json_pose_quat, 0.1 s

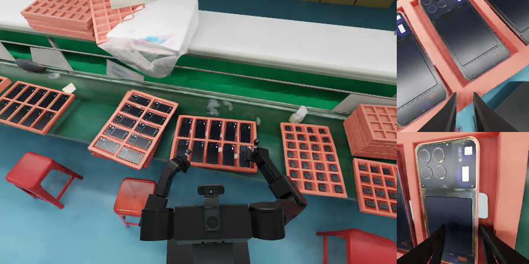R 460 -283 33, 25 23 -94, -16 -95 -27, 45. L 443 114 41, 46 -38 -80, -65 -76 -2, 20. Camera -149 40 1312, 54 0 -84, -3 -100 -2
{"right": {"position": [0.460, -0.283, 0.033], "rotation": [0.126, -0.981, 0.095, -0.113], "gripper": 0.045}, "left": {"position": [0.443, 0.114, 0.041], "rotation": [0.101, 0.890, -0.330, 0.298], "gripper": 0.020}}

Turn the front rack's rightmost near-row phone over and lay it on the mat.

{"right": {"position": [0.459, -0.272, 0.030], "rotation": [0.142, -0.979, 0.088, -0.117], "gripper": 0.046}, "left": {"position": [0.438, 0.113, 0.029], "rotation": [0.103, 0.895, -0.326, 0.286]}}
